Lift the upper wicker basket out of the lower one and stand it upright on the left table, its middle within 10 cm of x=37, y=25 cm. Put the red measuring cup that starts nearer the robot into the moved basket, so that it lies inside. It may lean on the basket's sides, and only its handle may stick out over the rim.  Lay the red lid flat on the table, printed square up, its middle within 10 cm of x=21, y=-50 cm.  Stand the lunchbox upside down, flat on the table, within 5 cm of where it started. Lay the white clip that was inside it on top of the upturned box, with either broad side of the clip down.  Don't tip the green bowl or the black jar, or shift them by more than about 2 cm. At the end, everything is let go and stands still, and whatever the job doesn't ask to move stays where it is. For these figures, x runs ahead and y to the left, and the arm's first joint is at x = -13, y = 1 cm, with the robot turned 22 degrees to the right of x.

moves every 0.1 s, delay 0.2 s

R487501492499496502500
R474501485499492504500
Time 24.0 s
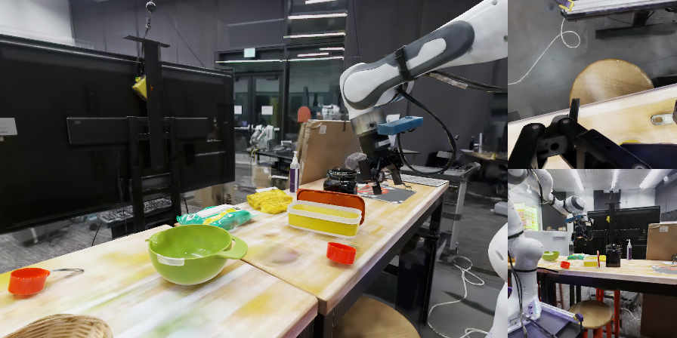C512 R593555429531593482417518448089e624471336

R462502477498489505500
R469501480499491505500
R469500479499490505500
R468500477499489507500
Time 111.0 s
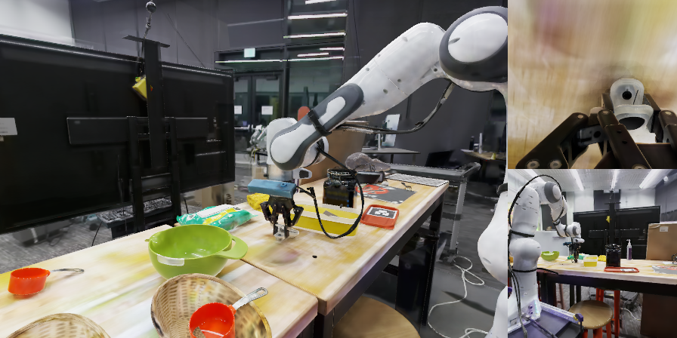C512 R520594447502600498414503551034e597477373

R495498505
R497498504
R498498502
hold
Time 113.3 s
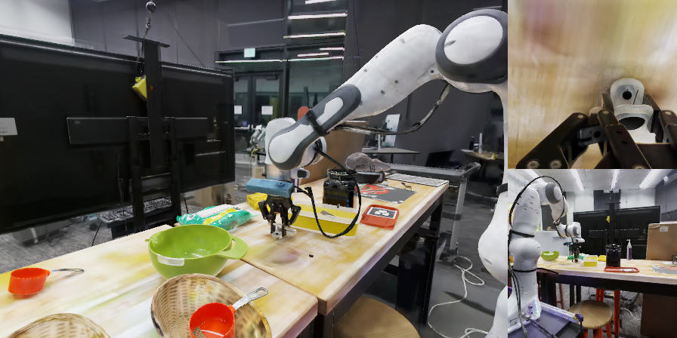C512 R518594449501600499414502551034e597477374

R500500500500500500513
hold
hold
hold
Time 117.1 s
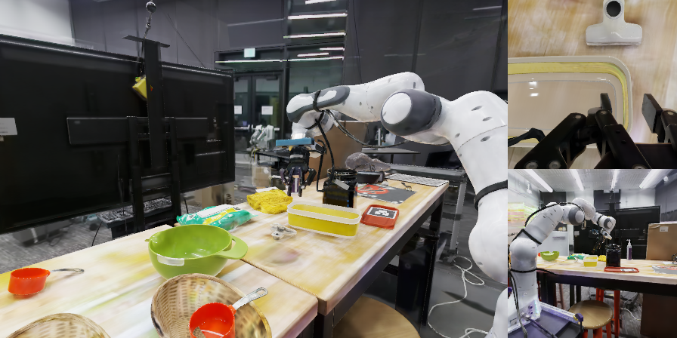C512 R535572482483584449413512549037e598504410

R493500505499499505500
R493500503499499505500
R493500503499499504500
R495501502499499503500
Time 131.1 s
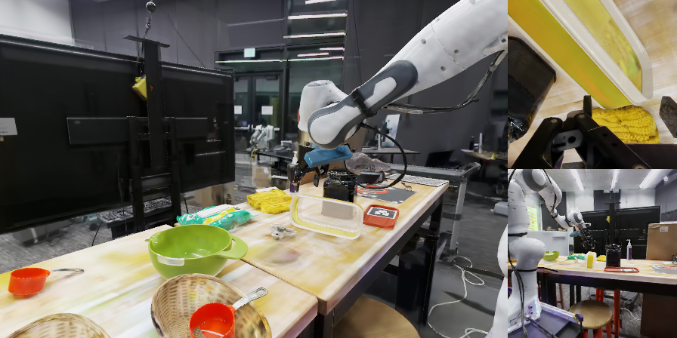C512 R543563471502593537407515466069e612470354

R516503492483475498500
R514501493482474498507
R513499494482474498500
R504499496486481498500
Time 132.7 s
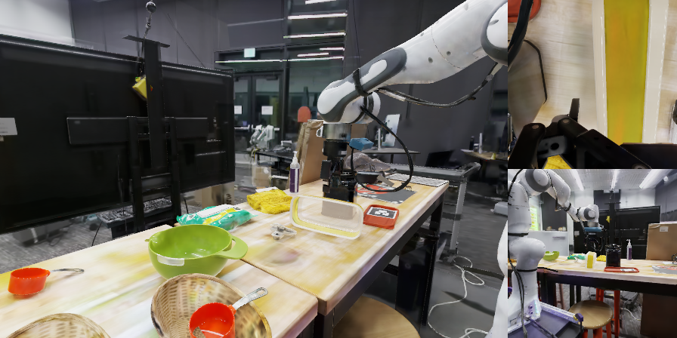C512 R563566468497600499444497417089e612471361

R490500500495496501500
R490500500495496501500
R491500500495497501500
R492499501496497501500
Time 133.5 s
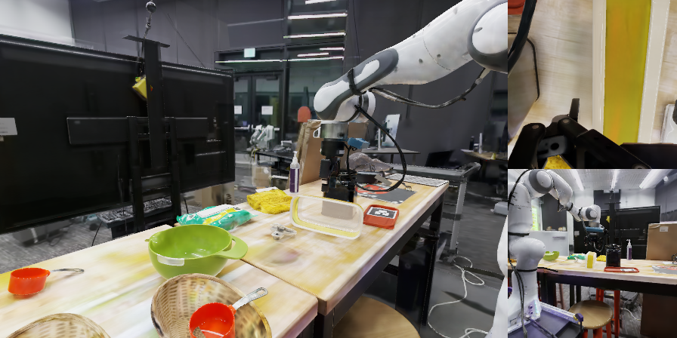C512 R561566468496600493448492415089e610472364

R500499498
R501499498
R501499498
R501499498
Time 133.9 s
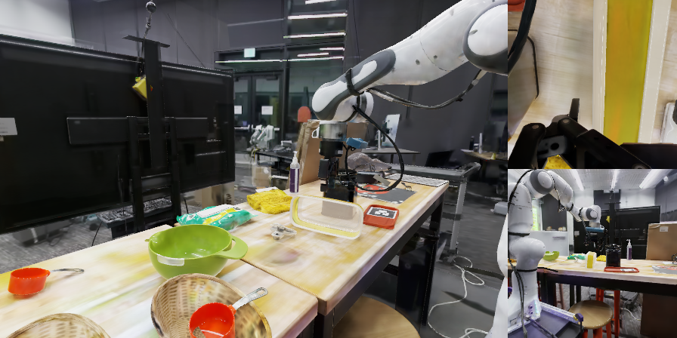C512 R560566469496600493449492415089e609472365

R501499498
R501499498
R501499498
R501499498
R501499498
R501499498
R501500498
R501501498
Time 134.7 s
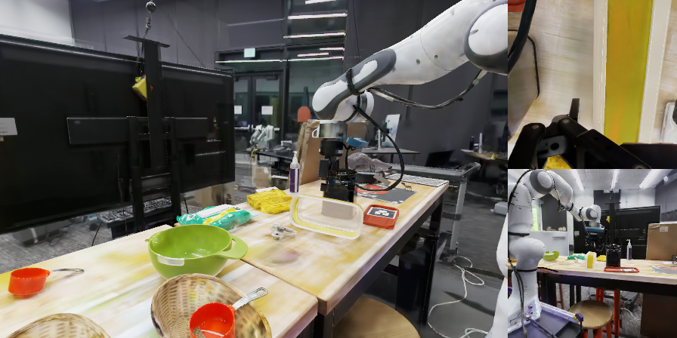C512 R560565469496600493449492415089e609472365

R501501498
hold
hold
hold
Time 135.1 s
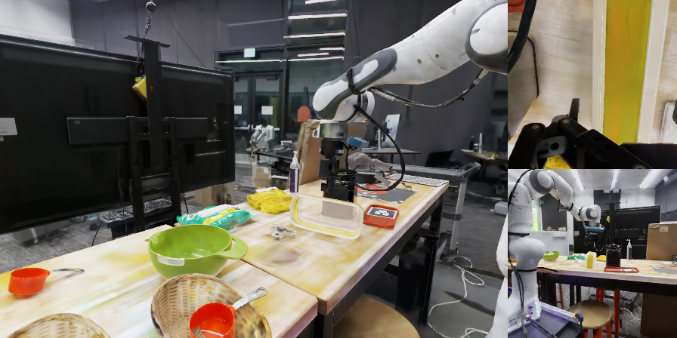C512 R561565468496600493449492415089e609472365

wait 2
R498511499
R497520498500499499500
R496524498
R496525501
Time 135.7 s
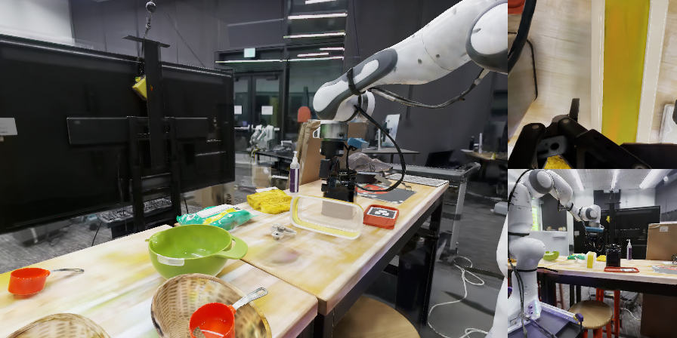C512 R561566467496600492449492415089e609472365

R496523504
R496521506
R496518507
R496516508
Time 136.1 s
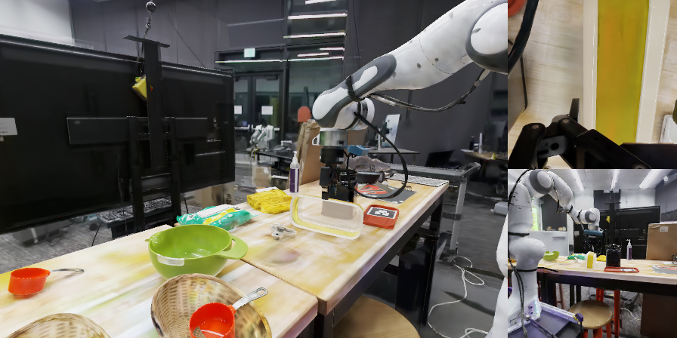C512 R561572465497600491449491414089e609472365

R496513508
R496513509
R495512509
R495511509
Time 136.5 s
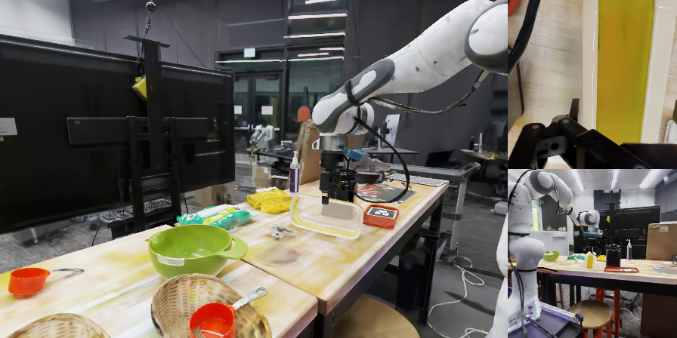C512 R561575465497600491449491414089e609472365

R495510509
R495509509
R495508509
R495507508
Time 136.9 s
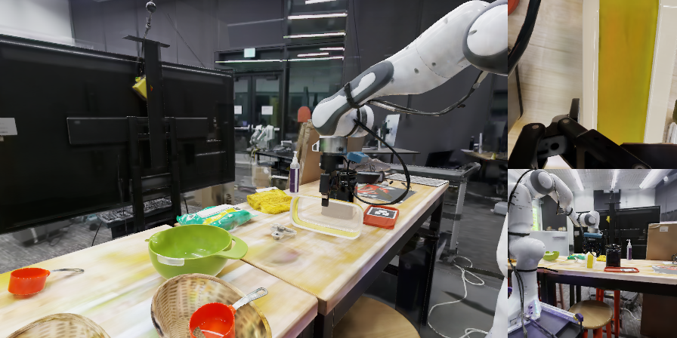C512 R561577465498600491449491414089e608473366

R495507508
R495507508
R496506507
R497505505501499501460
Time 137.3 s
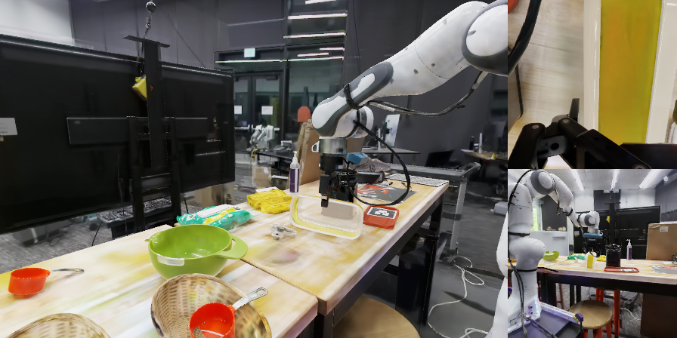C512 R560578465497600492449492414089e608473366

R498502503501499501460
R499500502500499501460
R500498500500500500460
R500498500500500500460
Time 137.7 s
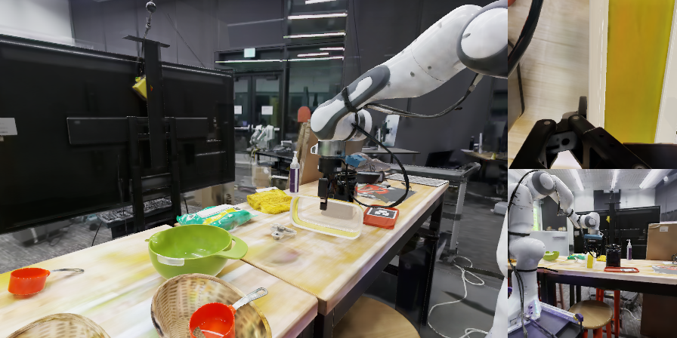C512 R560579467497600493449492414073e607473367

R501498500500500500460
R501498500500500500460
hold
hold
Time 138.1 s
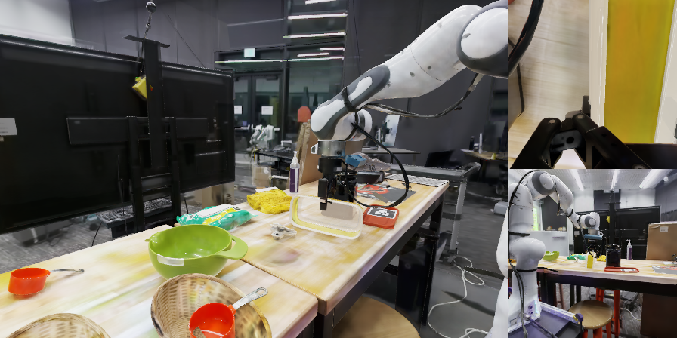C512 R560579467497600493449492414070e607473367

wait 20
R500494499501500499490
R500488499502500499490
R500486499508500495490
R501485500514500491490
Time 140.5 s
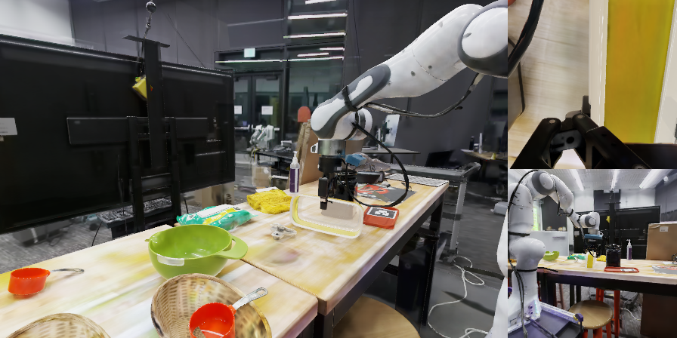C512 R559578467496600493450492414070e608473366

R500488499519501488490
R497491497522501488490
R497495496524501488490
R497497497525500488490
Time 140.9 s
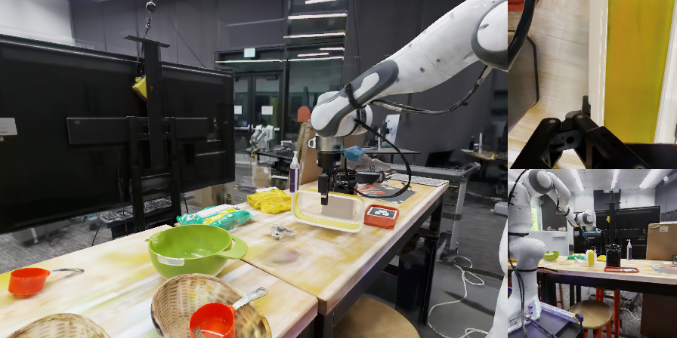C512 R560574467505600504451506413070e610472362

R498499497525500489490
R497501498525500489490
R497503498525500490490
R497504498525499490490
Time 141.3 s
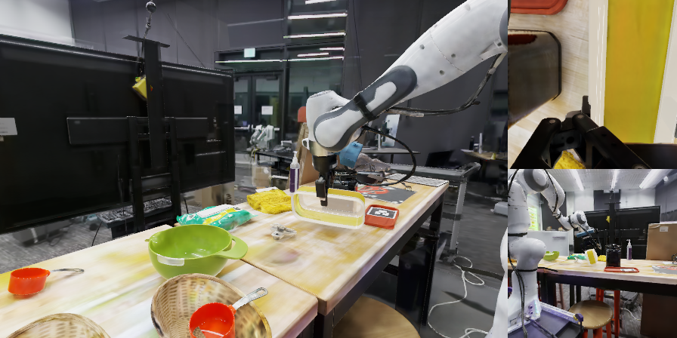C512 R560572467522593530455536418070e612471356

R496506498525499490490
R496508499525499490490
R496510499524498491490
R497511500523498491490
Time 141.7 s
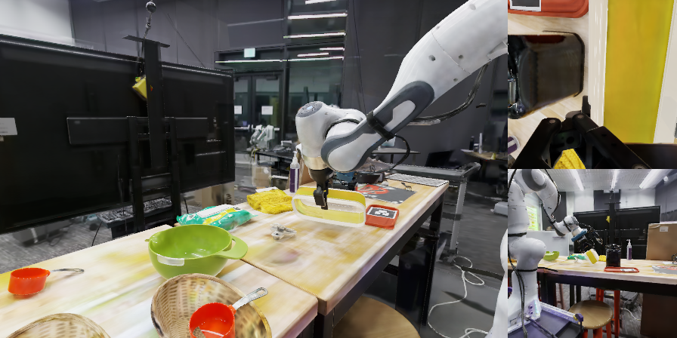C512 R560572467532581549462558428070e612470353

R498510500516499494490
R498511501514500495490
R498511502513500495490
R498509503510500496490
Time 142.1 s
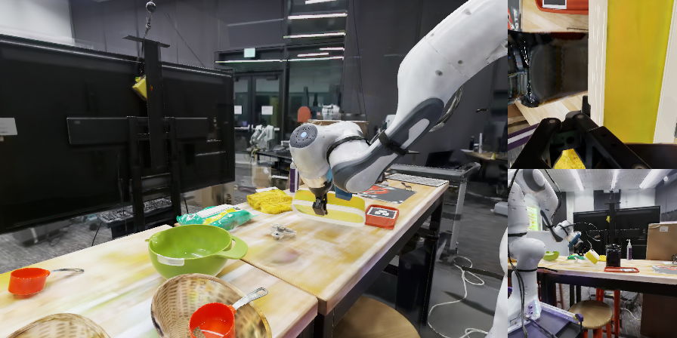C512 R560574466538566565469575441070e610470352

R497512502507500497490
R496512502505500498490
R496510502504500499490
R496509502
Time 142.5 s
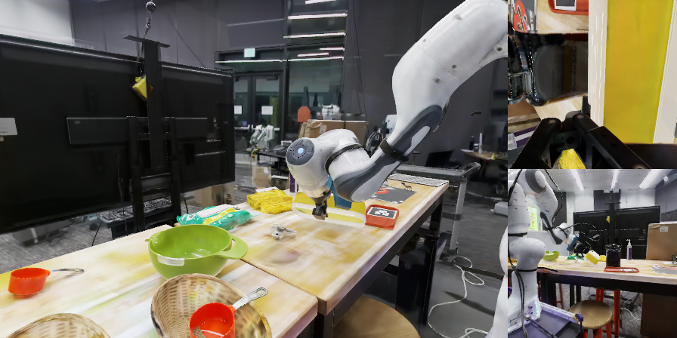C512 R560576466541558570472581448070e608471354

R496507502
R496505502
R496504502
R496504502
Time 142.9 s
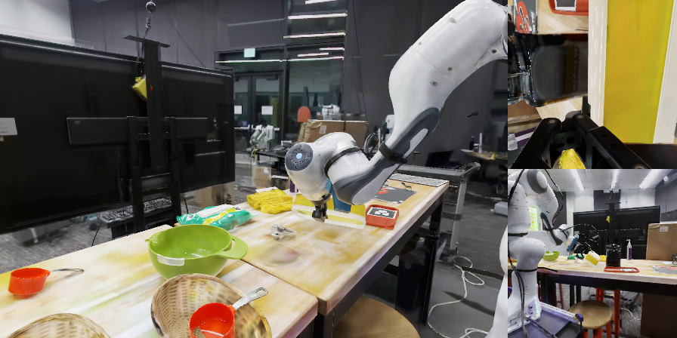C512 R560577466542557571473582450070e607471355

R497505502
R498504501
R499503501
hold
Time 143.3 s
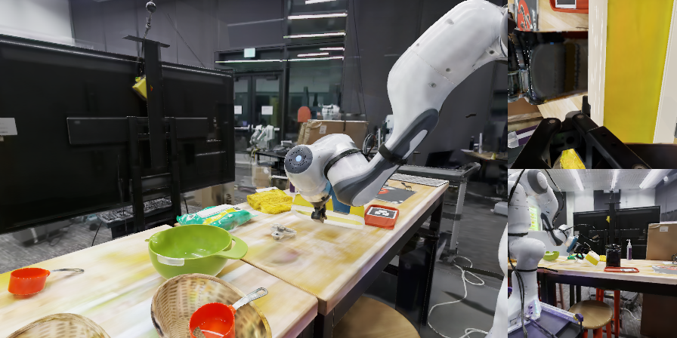C512 R560578466541556572473583451070e607471355

hold
R499498501
R499498501
R499498501
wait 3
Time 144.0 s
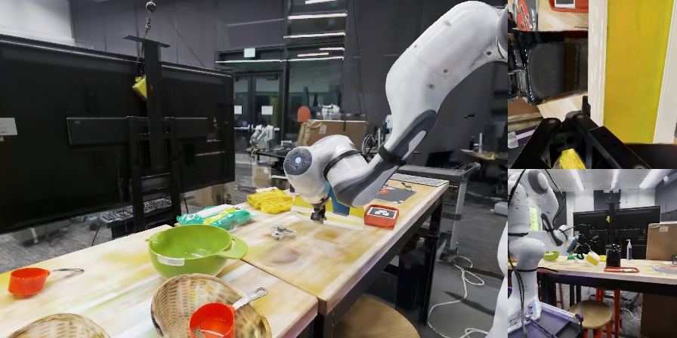C512 R559578466541556572473583451070e606471356

hold
R500500500500500500519
R500500500500500500519
R500500500500500500519
R501500500499500500512
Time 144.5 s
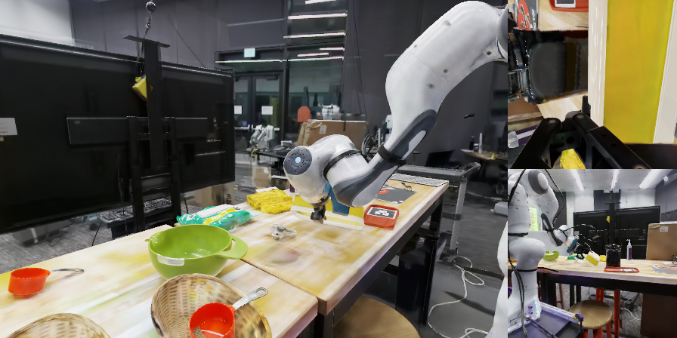C512 R559578466541556572473583451076e606471356

hold
hold
hold
hold
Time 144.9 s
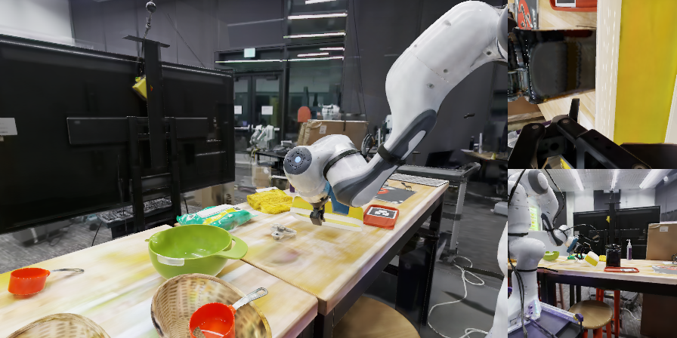C512 R559578467541556572473583451089e606471356

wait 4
R498507495
R496513492
R495520490
R493525488
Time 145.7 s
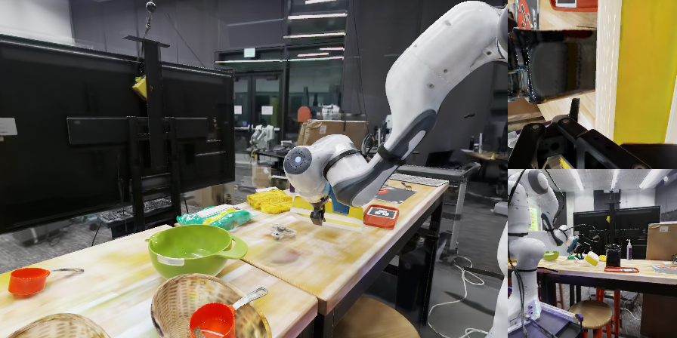C512 R559578467541556572473583451088e606471356

R491525486
R490524486
R491517489
R491510489
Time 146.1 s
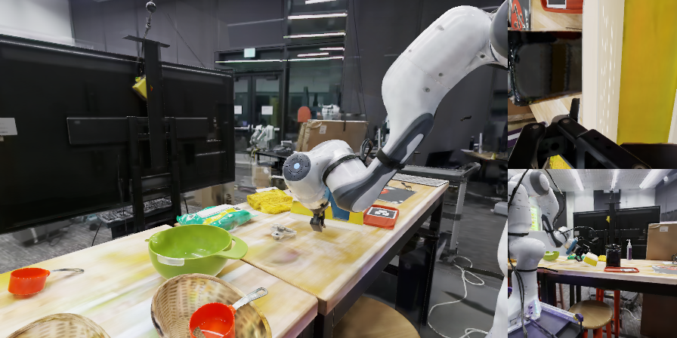C512 R559583464542557571474582449088e604471358

R492505489503500501500
R492503488503500501500
R494502490503501501500
R495501489503501501500
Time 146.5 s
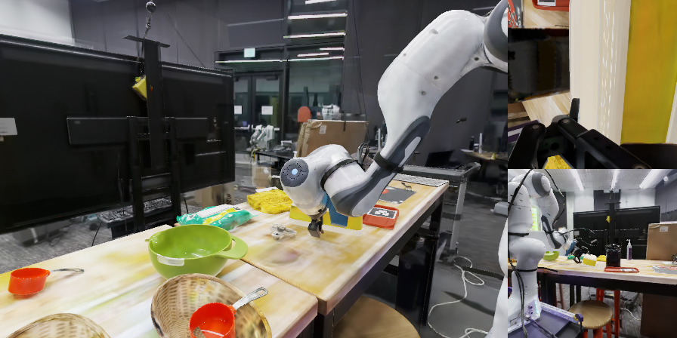C512 R557586462541558571474582448088e603472359

R496501488503502501500
R496501487503502501500
R496500486503502501500
R498500488503502500500
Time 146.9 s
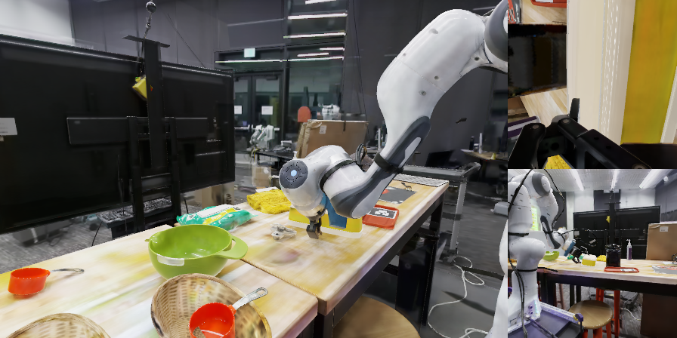C512 R555586460540558571475582448088e603472358

R499500490503503500500
R501500492503503501500
R501500493503503501500
R501500494502502501500
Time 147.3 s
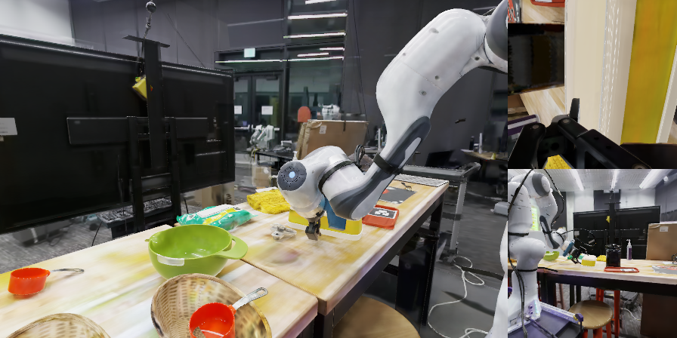C512 R554586459540557571475582448088e603472358

R501500494502502501500
R500500494
R500499495
R500499497
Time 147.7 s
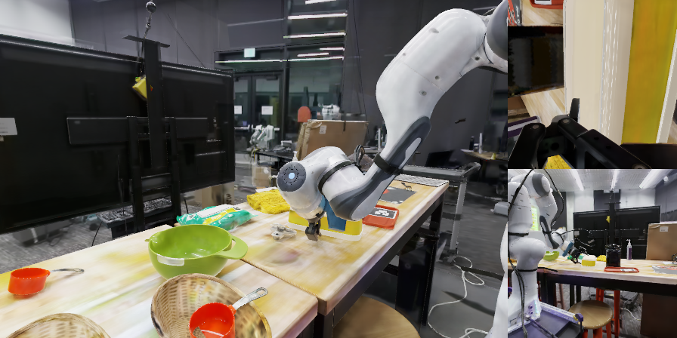C512 R554587458541557572474582450088e602472358

hold
hold
hold
hold
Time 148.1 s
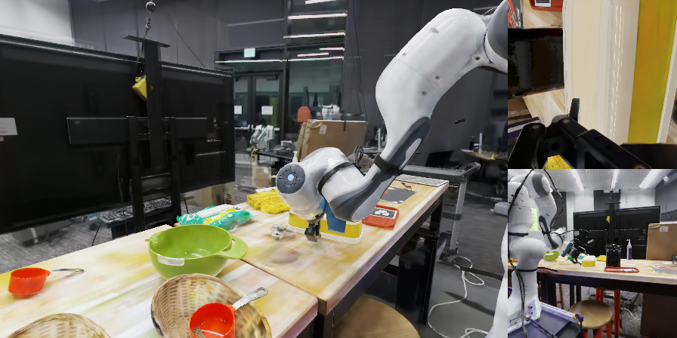C512 R554587457541556572473583451088e603472357

R500480498
R498461495
R494454494499503502500
R489452494499506504500
R485465496497511508500
R481479498496515510500
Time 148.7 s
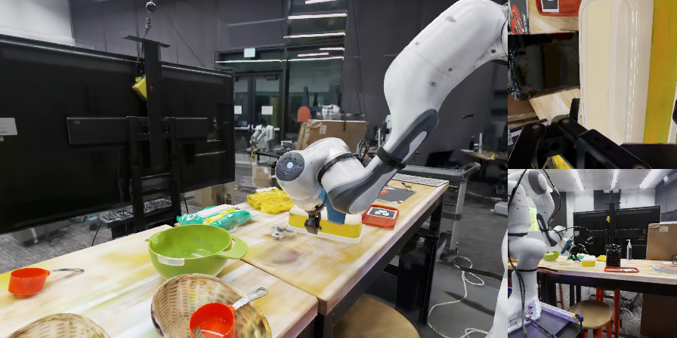C512 R554576455543558570467582453088e606471353

R478490501495518512500
R476497503494519513500
R474501505495521514494
R472504506495522514494
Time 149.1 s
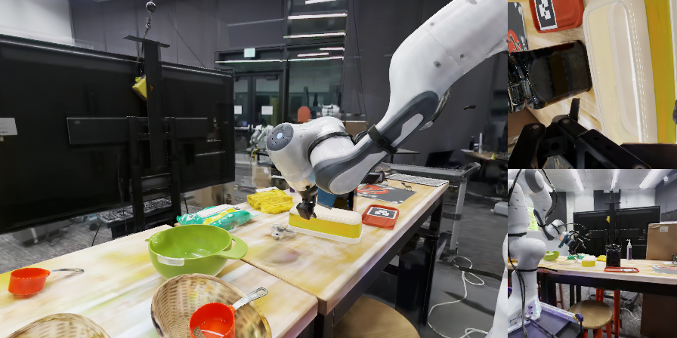C512 R551570452545565561452576456088e608470350

R472506507495523514491
R471507507495523514495
R472507508495523514491
R473507508495523514495
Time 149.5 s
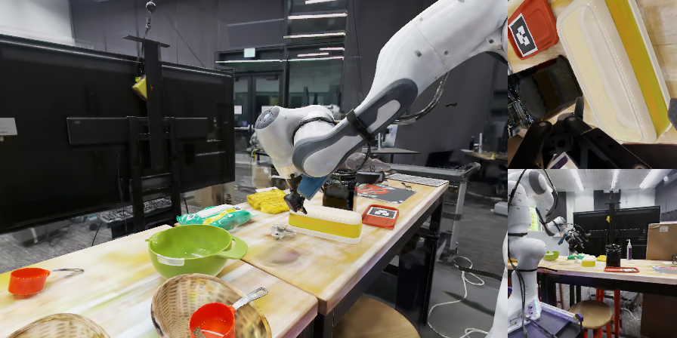C512 R544569450546576546429563467077e604471355

R474507509496523515491
R475506510496523515495
R475506510495524515491
R476505510495524514495
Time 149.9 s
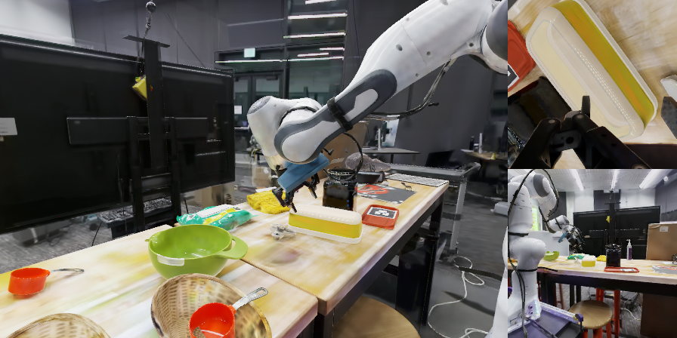C512 R538570449543584534416551480069e601472359

R476506510495524514491
R476507510495523514495
R477509509495523514493
R478511510496524515500
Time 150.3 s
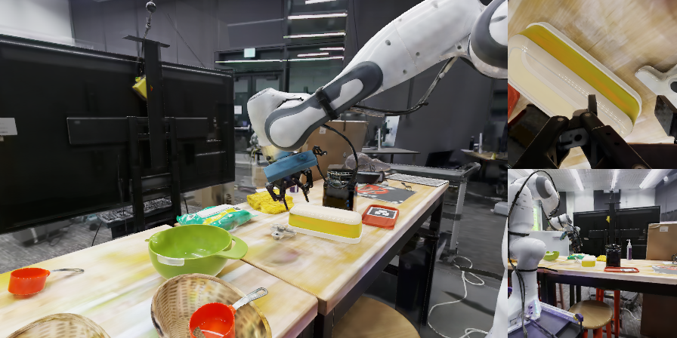C512 R532570448535591521407536499058e599473362

R478513511496524515500
R478516512497523516500
R479518513497522515500
R482518514498519514500
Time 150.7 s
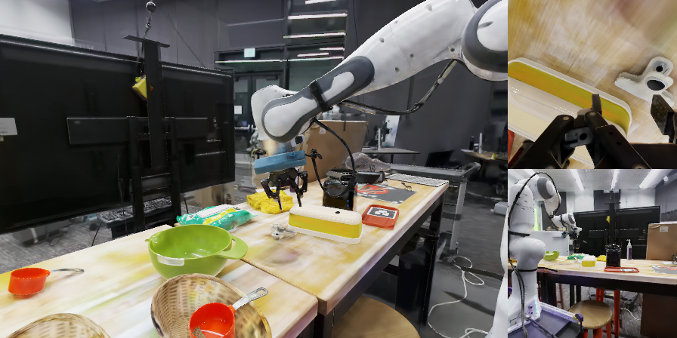C512 R526571446524597509405522520053e598474364

R485518513498517512500
R490515513499512508500
R492514511500510507500
R492514511500511508500
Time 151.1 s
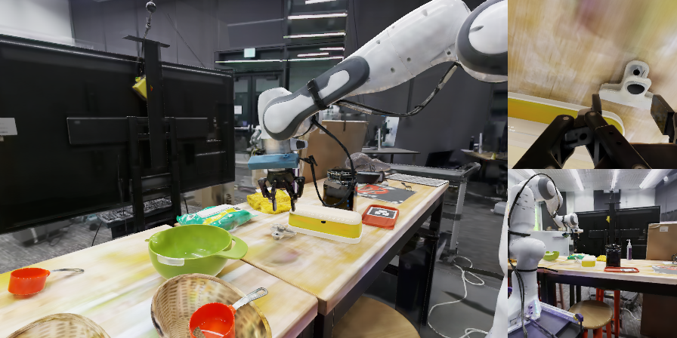C512 R522574446513599501408512537053e598474366

R491515510500512509500
R492516510499512509500
R495513511500509506500
R498511511501506504500
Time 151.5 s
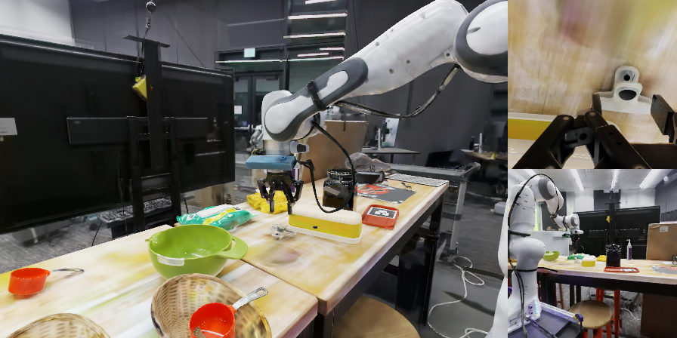C512 R519576446506600499411506546053e598474366

R498509511501504503500
R499508510501503502500
R499507511501502502500
R499507511
